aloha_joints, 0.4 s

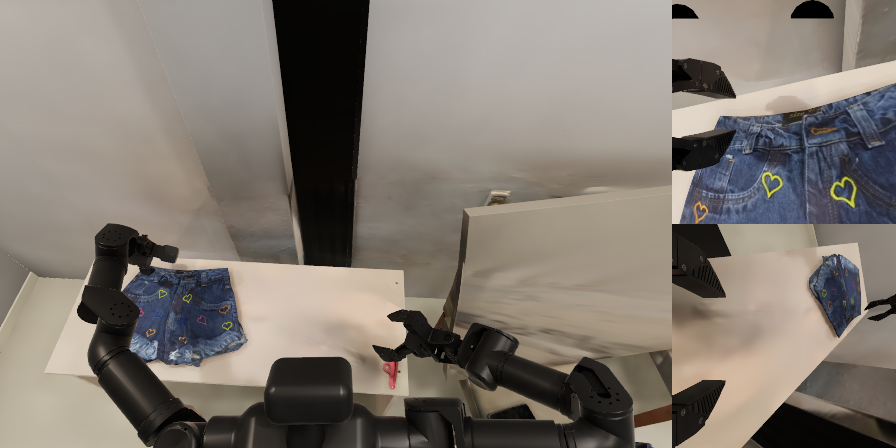R joints -22 -114 55 -144 -66 1 12, 314 -191 151, 36 65 -67, 87 -49 -1, 96. L joints 79 131 47 -39 10 -19 -50, 590 561 84, 30 19 -93, -94 23 -25, 40. Camera -81 -46 1304, 56 -1 -83, -1 -100 1
[1.371, 2.286, 0.822, -0.682, 0.182, -0.333, -0.876, 0.37, -0.377, -1.981, 0.955, -2.522, -1.158, 0.014, 0.218, 0.89]

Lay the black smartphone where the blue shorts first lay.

[1.289, 2.241, 0.809, -0.779, 0.160, -0.301, -0.908, 0.37, -0.377, -1.981, 0.955, -2.522, -1.158, 0.014, 0.218, 0.90]
